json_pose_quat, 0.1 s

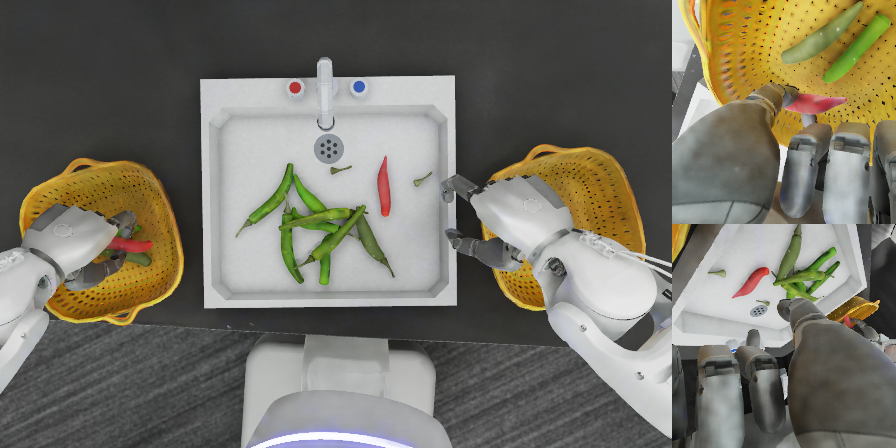R 436 -154 158, -3 37 -93, -100 -8 0, 35, tips -48 -72 198, -45 -114 196, -24 -75 101, -4 -76 95, 16 -83 86. L 386 323 81, -12 -5 -99, 99 -11 -11, 15, tips -42 81 195, -41 103 195, -21 73 101, -1 75 98, 17 80 87. Camera 435 -1 856, -2 1 -100, 1 -100 -1
{"right": {"position": [0.436, -0.154, 0.158], "rotation": [0.128, -0.722, 0.665, 0.142], "gripper": 0.035, "thumb": [-0.048, -0.072, 0.198], "index": [-0.045, -0.114, 0.196], "middle": [-0.024, -0.075, 0.101], "ring": [-0.004, -0.076, 0.095], "little": [0.016, -0.083, 0.086]}, "left": {"position": [0.386, 0.323, 0.081], "rotation": [0.020, -0.744, -0.665, 0.061], "gripper": 0.015, "thumb": [-0.042, 0.081, 0.195], "index": [-0.041, 0.103, 0.195], "middle": [-0.021, 0.073, 0.101], "ring": [-0.001, 0.075, 0.098], "little": [0.017, 0.080, 0.087]}}

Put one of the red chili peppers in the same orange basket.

{"right": {"rotation": [0.128, -0.721, 0.666, 0.142], "gripper": 0.038, "thumb": [-0.047, -0.073, 0.198]}, "left": {"position": [0.385, 0.324, 0.079], "rotation": [0.024, -0.745, -0.663, 0.061], "gripper": 0.016}}
